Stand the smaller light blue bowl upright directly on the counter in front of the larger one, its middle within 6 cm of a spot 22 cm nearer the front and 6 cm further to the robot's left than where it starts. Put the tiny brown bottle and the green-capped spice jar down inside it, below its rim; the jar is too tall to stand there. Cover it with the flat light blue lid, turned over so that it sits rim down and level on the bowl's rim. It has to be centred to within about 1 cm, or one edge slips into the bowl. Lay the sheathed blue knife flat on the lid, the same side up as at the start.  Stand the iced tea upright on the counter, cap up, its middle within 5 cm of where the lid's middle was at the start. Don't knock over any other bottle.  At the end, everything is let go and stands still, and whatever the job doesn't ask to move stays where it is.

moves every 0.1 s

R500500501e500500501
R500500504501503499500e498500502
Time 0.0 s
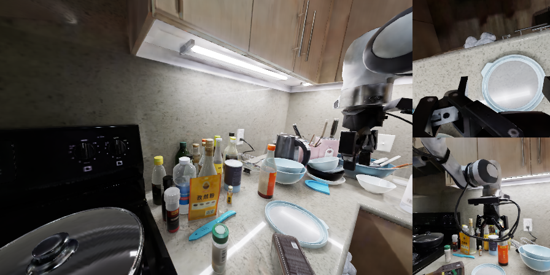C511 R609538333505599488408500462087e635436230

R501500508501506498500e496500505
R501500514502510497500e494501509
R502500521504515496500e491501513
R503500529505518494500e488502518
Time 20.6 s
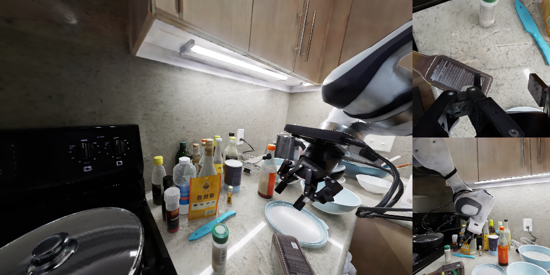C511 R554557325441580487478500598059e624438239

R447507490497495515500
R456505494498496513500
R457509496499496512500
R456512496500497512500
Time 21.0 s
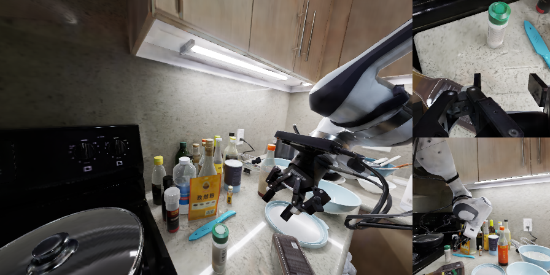C511 R545560320436575482475502597059e624440245

R453515494500497512500
R459512496500498511500
R462511498500498510500
R466508500500499510500
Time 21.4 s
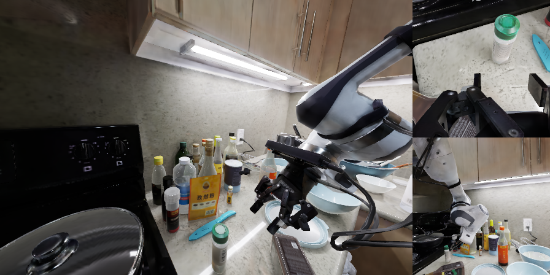C511 R536565317432570478472503596059e623442252

R468506501501499509500
R471504501501499509500
R474502502501499508500
R476501503501500508500
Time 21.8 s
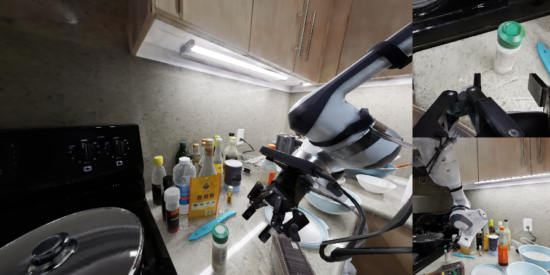C511 R530569315429566475470503595059e623445258

R478500504502500507500
R479499504502500507500
R480499503502500506500
R480499503502501506500
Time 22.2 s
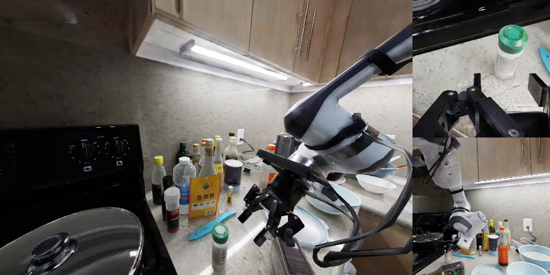C511 R527570314428565474469503595059e622446261

R482498504502501506500
R484496505502501506500
R487495506502501505500
R488494507503501505500
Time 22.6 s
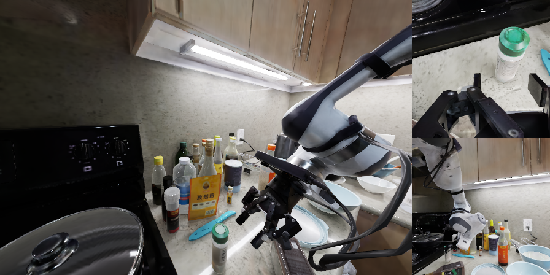C511 R526571313428564474469503595059e622447262

R489494507503501505500
R489494506503501505500
R491495505502501504500
R494497503
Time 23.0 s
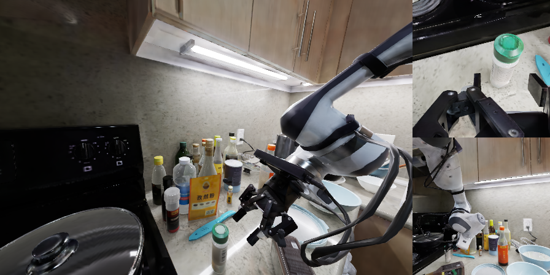C511 R523570315425562476470501595059e622447262

R497498502
hold
hold
hold
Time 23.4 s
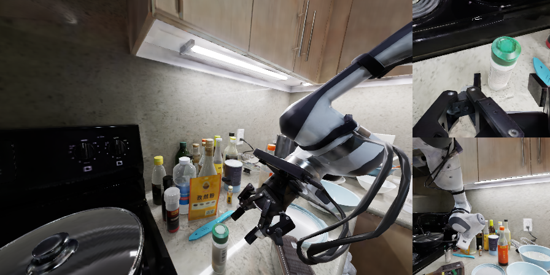C511 R522570315425561476470500595059e622448263

hold
R491509499
R482516498
R475521497
R478518498
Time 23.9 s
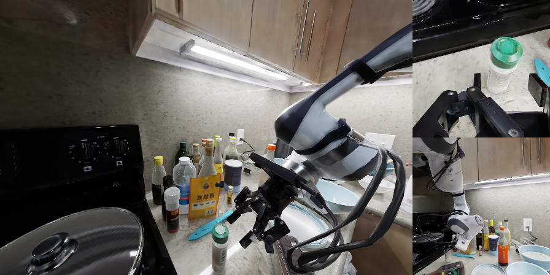C511 R519573315425562477470500595059e621450266

R480517498
R483514499
R484513498
R485511498
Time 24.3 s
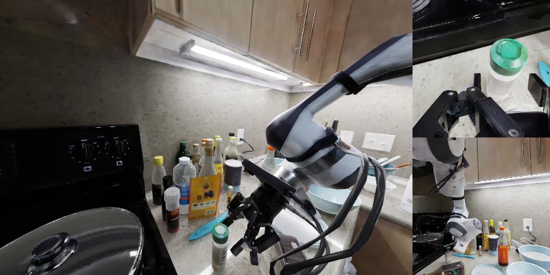C511 R514577314424561476470500595059e620453271

R487510497
R488508498
R489507498
R490507498
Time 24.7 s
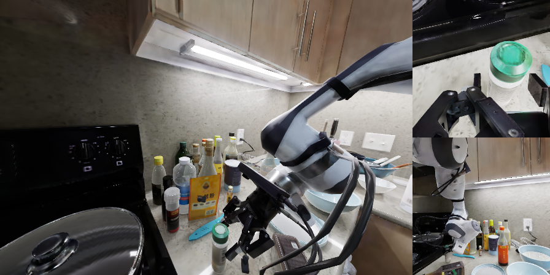C511 R511579313424561476470500595059e619455273

R490507498
R493506498
R495504499
R497502500
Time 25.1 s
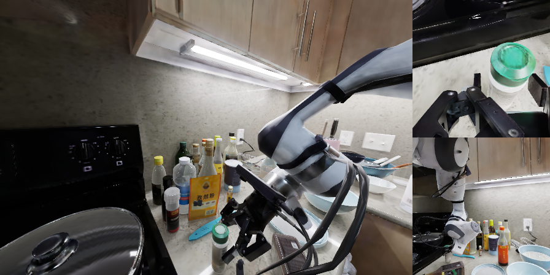C511 R510580313424561476470500595059e618457275

R497501500
R498501500
R498501499
R498501499
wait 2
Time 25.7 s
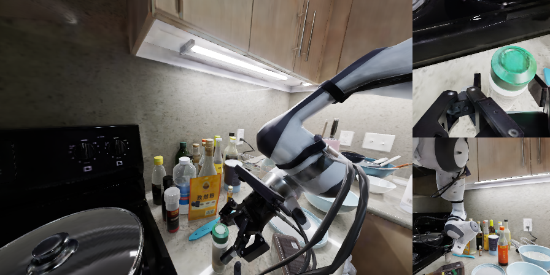C511 R509580312424561476470500595059e617457275

hold
R502501501
hold
hold
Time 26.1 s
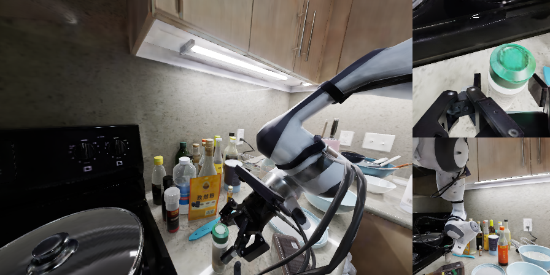C511 R509581313425561477470500595059e617457275

hold
hold
hold
R500499499500499500460
R500499500500499500460
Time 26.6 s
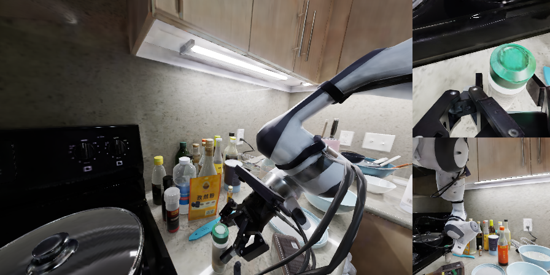C511 R509581313425561477470500595056e617457275

R500499500500499500460
R500499500500500500460
R500499500500500500462
R500499500500499500462
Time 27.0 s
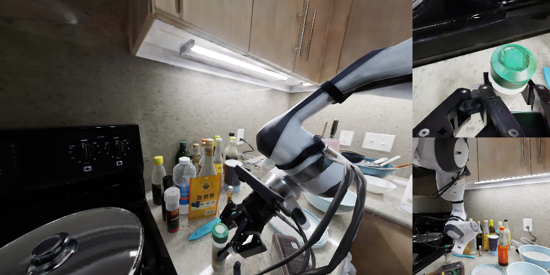C511 R509581313425561477470500595038e617457274

R500499500500500500462
R500499500
R500499499
R500499499
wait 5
R503476500500499498490
R506453501501499497490
R521442508503499491490
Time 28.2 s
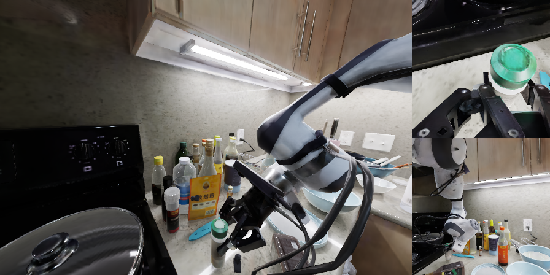C511 R509575314425562477469498595038e617454271

R537439513505499485490
R551456514506499481490
R559473513506500480490
R561488513505500479490
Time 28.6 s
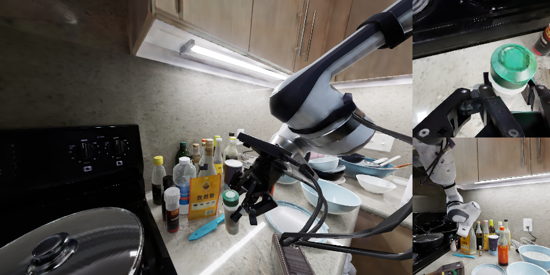C511 R519561320435574480466495594038e619445258

R546497507503501485490
R544499508502501485490
R545499510503501484490
R550498514504500482490
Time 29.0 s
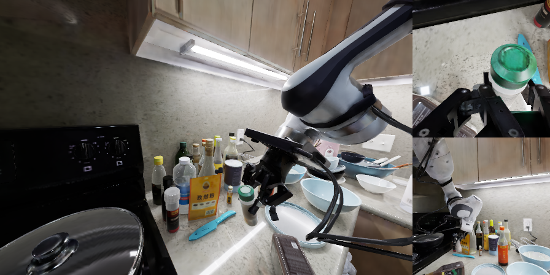C511 R531560325446583484465495593038e621443252

R539497509503501486490
R540496510503501486490
R543496511504501485490
R550495514505500482490
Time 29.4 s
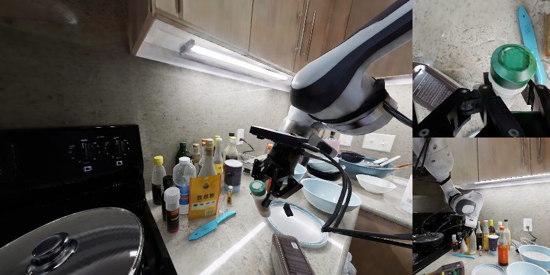C511 R541559329458590488463495593038e622441249

R540496510504501486490
R540496511504501486490
R542496513505501485490
R549497516505501483490
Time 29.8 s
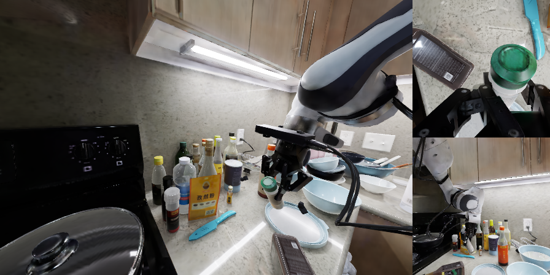C511 R552558334470595492461495592038e623440246

R540497512504501487490
R540498513504501487490
R542498514505501486490
R548499517506501484490
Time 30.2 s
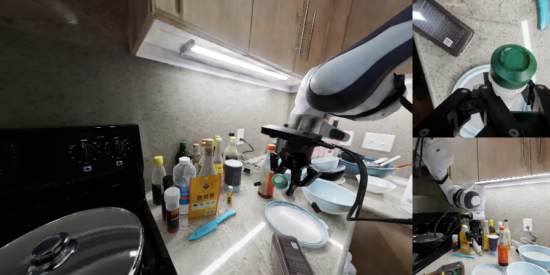C511 R563557338482598497459495591038e623440245

R538499513504501487490
R539500514504501487490
R541501515505501487490
R547501518506501485490
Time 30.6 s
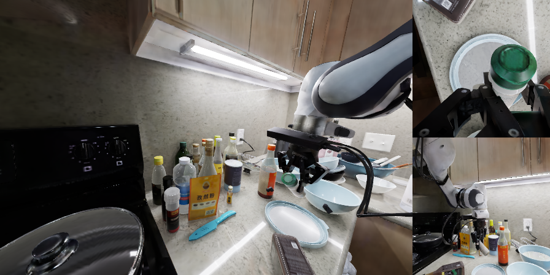C511 R572558342492600501458496591038e624440245

R537501514504501488490
R538502514504501488490
R540504516504501488490
R545506519505501487490
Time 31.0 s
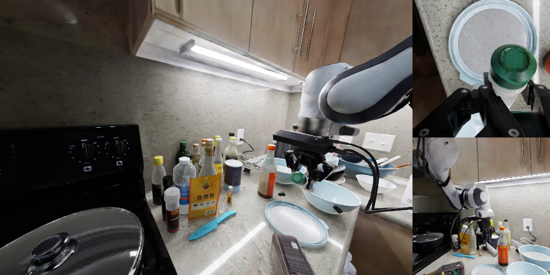C511 R585558348506600506457497590038e625440246

R536506515504501490490
R536508515504501489490
R537509517505500488490
R542510520506500487490
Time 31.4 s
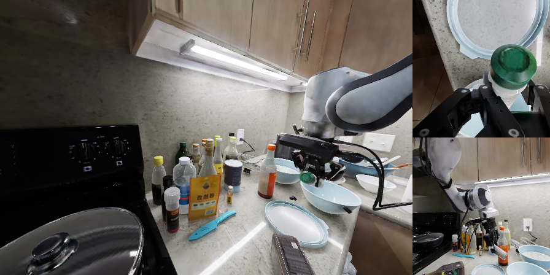C511 R597559352517598511456498590038e626440247

R533510516504501490490
R534510517504501491490
R535510520505500490490
R540510523506499488490
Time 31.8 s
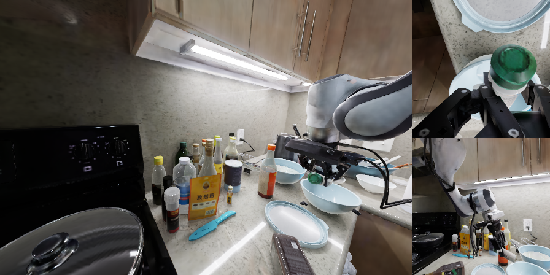C511 R608560356527595514455500589038e628441249

R530509520505500491490
R530512521506500492490
R531515524506499491490
R536517527507499490490
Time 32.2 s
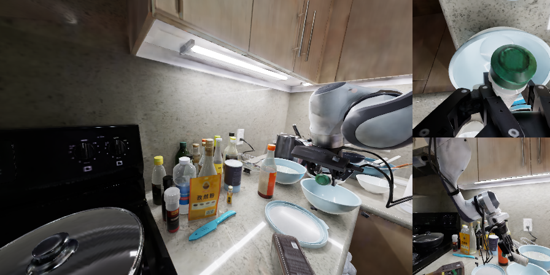C511 R619562360538591518455501589038e629442252

R526516523506499493490
R517527520505499495490
R511536517504499496490
R508543516504499497490
